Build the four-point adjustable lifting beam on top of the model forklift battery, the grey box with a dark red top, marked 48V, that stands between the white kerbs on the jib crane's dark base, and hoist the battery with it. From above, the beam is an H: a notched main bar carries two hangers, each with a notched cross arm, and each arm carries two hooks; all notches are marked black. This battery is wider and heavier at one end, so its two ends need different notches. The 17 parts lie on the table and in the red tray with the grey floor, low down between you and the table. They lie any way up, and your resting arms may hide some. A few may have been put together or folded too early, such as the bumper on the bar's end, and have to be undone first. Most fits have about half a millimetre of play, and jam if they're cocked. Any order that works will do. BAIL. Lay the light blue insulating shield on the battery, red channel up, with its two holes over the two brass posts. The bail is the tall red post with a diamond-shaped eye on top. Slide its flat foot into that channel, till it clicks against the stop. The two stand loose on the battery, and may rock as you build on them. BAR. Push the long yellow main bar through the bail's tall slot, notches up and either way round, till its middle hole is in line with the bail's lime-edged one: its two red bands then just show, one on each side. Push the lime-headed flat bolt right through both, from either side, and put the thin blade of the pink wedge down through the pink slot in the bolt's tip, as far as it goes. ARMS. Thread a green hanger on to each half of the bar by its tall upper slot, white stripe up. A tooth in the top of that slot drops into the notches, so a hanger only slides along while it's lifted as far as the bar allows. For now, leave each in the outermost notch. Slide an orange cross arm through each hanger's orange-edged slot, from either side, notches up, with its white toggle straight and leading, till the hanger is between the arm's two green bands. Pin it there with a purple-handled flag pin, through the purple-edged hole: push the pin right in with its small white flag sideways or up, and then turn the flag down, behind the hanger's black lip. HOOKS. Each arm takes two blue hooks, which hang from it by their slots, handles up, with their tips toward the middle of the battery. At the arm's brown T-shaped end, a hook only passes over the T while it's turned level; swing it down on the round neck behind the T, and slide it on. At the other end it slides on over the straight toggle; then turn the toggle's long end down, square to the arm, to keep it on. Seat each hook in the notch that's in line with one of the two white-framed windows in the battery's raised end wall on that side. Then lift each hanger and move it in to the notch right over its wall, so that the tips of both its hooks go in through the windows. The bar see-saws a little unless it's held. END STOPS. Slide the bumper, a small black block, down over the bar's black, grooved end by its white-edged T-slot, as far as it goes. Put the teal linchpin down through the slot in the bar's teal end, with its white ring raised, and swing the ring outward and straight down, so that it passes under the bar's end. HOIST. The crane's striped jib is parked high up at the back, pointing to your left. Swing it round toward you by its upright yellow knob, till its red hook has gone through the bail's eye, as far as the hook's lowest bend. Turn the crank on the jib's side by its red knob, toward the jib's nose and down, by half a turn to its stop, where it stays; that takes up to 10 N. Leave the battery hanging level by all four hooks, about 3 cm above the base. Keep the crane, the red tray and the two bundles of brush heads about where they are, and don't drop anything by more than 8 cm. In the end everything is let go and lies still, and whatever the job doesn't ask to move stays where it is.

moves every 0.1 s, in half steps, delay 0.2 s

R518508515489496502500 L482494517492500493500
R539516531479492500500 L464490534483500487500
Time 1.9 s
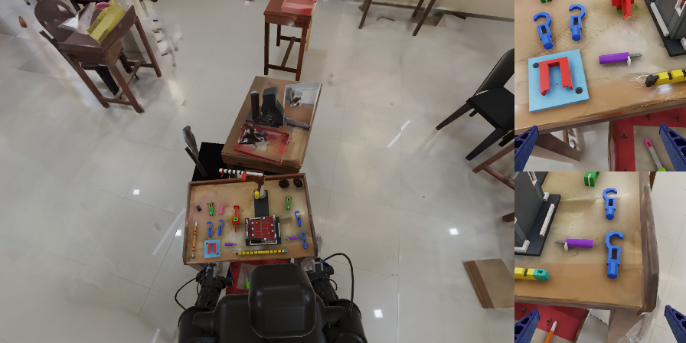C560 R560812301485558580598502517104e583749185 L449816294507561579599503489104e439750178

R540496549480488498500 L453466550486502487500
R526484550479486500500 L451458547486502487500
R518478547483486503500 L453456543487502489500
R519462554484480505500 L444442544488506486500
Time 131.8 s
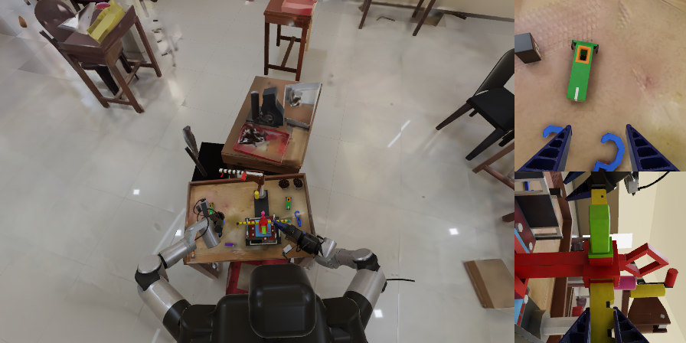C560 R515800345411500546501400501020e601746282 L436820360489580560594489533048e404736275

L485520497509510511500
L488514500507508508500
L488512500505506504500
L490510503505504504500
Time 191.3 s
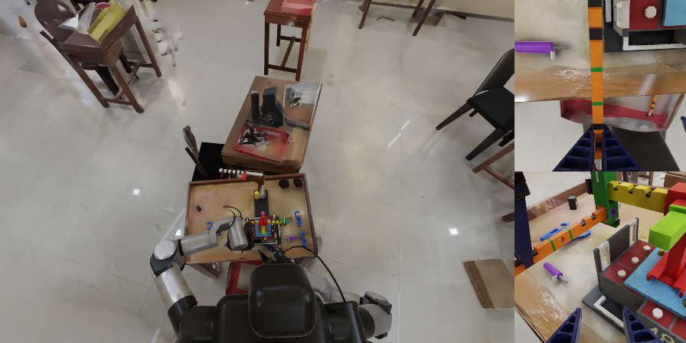C560 R500812317431531565570508571035e606763246 L478809313501600503600499502008e418731289

L502500508
L502498511
L503498512
L503498510
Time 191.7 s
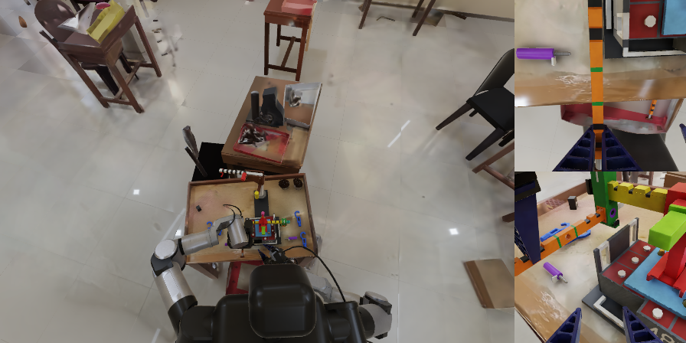C560 R500812317431531565570508571035e606763246 L478810315501600503600499502008e419731289

L502500503
hold
hold
hold
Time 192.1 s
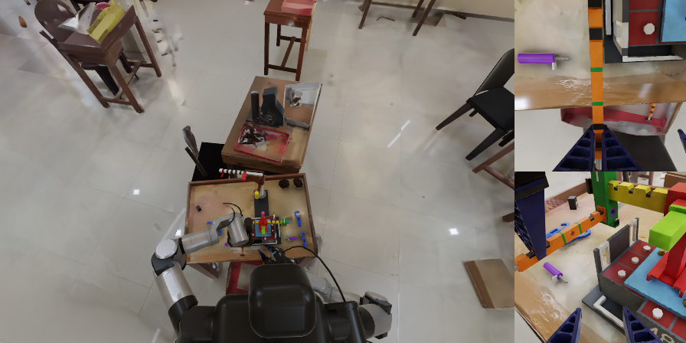C560 R500812317431531565570508571035e606763246 L478809316501600503600499502008e419731290

L500500504
L501500509
L500500512
L500500507
L500500507
L501500509
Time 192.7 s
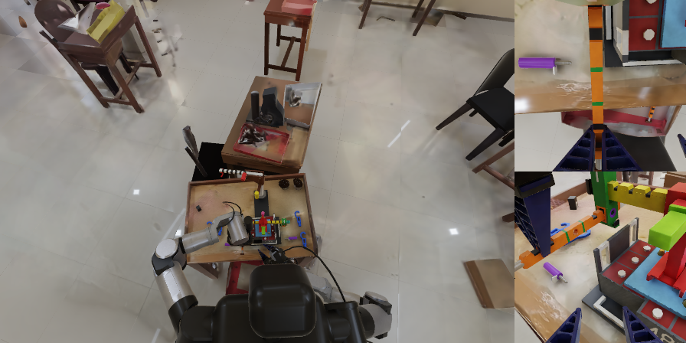C560 R500812317431531565570508571035e606763246 L478809318502600503600498502008e419731290

L501498513
L501498509
L501500509
L501500509
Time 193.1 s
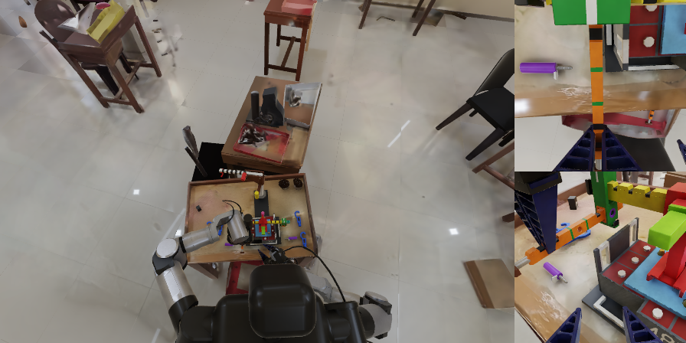C560 R500812317431531565570508571035e606763246 L477809319502600503600498502008e420731290

L500500512
L501498509
L502498508
L502498511
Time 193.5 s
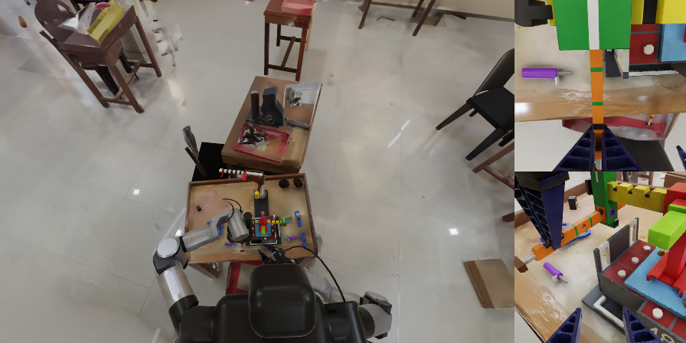C560 R500812317431531565570508571035e606763246 L477810321502600503600498502008e421731291

L500500512
L501500509
L502500508
L502498511
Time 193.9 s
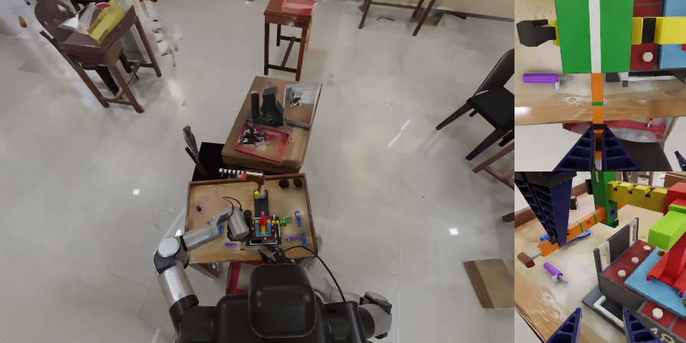C560 R500812317431531565570508571035e606763246 L477809323502600503600498502008e421731291

L500498512
L501498509
L502500508
L502500511
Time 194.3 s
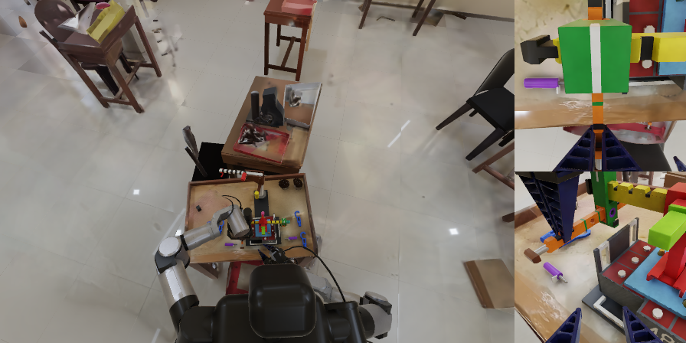C560 R500812317431531565570508571035e606763246 L477809325501600503600498502008e422730292

L500500512
L501498509
L502498508
L502498511
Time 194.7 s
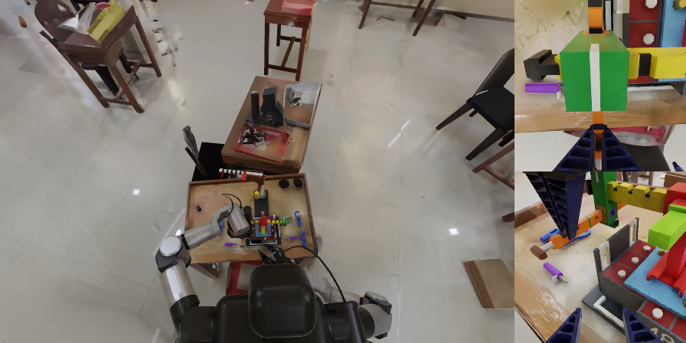C560 R500812317431531565570508571035e606763246 L477809327502600503600498502008e423730292

L500500512
L501500509
L500500507
L501498509
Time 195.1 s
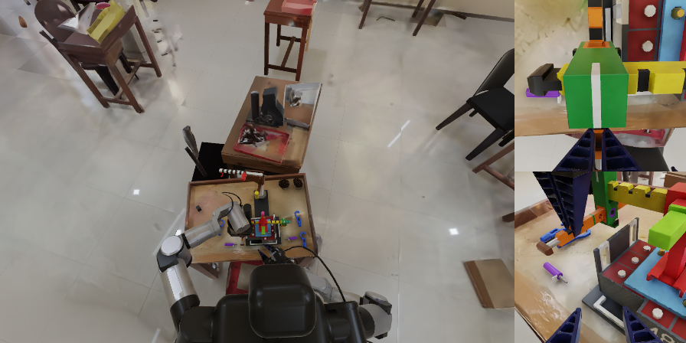C560 R500812317431531565570508571035e606763246 L477809329502600503600498502008e424730293

L502498511
L502498508
L501500509
L502500511
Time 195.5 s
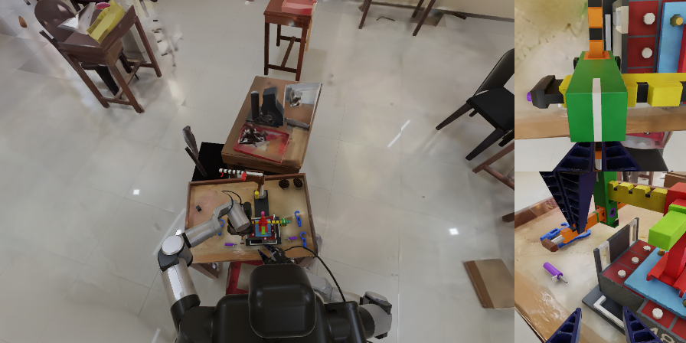C560 R500812317431531565570508571035e606763246 L477809330502600503600498502008e425730293

L501500513
L501498509
L500498504
hold
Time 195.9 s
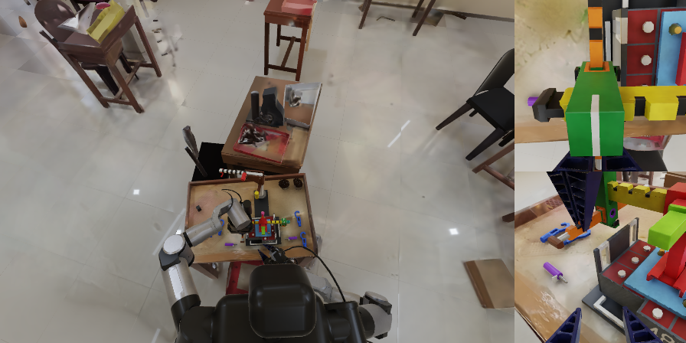C560 R500812317431531565570508571035e606763246 L477809332502600503600498502008e426730294

hold
hold
L502500499502500499514
L502500499502500499512
L499500498500500500510
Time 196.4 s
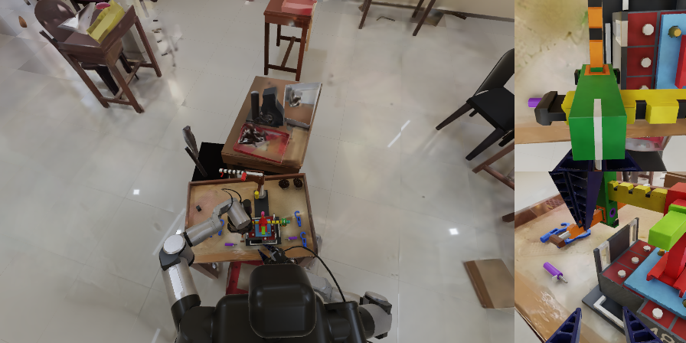C560 R500812317431531565570508571035e606763246 L477809333502600503600498502009e426730294

hold
hold
hold
L499488498
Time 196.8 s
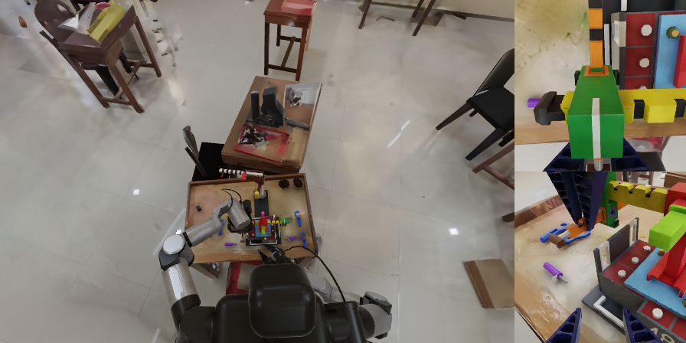C560 R500812317431531565570508571035e606763246 L477809333502600503600498502019e426730294

L499474498
L503454501
L503442501
L482460497498488497521
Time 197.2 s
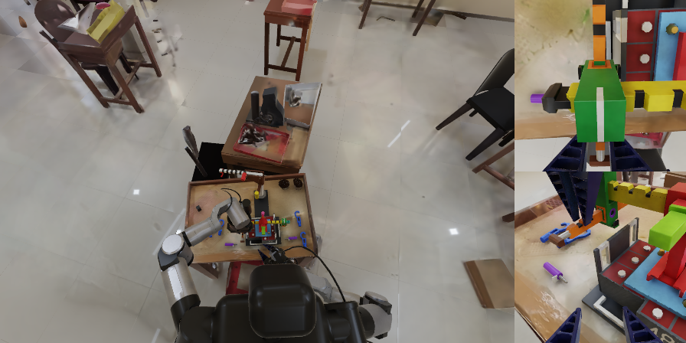C560 R500812317431531565570508571035e606763246 L477806332502600503600498502019e425728294

L463482491493472492521
L455506487491466492513
L464514486490466490500
L470522485490466490500
